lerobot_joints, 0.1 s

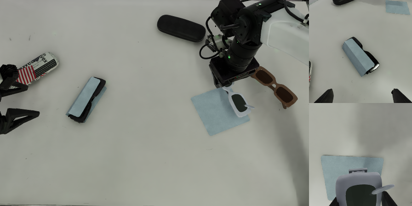R joints 28 125 105 -67 -1 4, 384 -193 85, 4 4 -100, 41 -91 -2, 46. L joints 4 76 39 -20 47 48, 298 296 137, 41 -71 -58, -86 -50 1, 77. Camera 2 -2 712, 45 0 -89, 0 -100 0
{"right_j1.pos": 28.3, "right_j2.pos": 125.2, "right_j3.pos": 105.4, "right_j4.pos": -67.4, "right_j5.pos": -0.6, "right_j6.pos": 3.9, "right_grip.pos": 48, "left_j1.pos": 3.5, "left_j2.pos": 76.5, "left_j3.pos": 39.2, "left_j4.pos": -20.1, "left_j5.pos": 47.2, "left_j6.pos": 47.5, "left_grip.pos": 81}

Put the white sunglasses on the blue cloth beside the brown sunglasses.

{"right_j1.pos": 27.4, "right_j2.pos": 126.3, "right_j3.pos": 107.3, "right_j4.pos": -71.8, "right_j5.pos": -0.1, "right_j6.pos": 5.0, "right_grip.pos": 43, "left_j1.pos": 3.5, "left_j2.pos": 76.5, "left_j3.pos": 39.2, "left_j4.pos": -20.1, "left_j5.pos": 47.2, "left_j6.pos": 47.5, "left_grip.pos": 81}
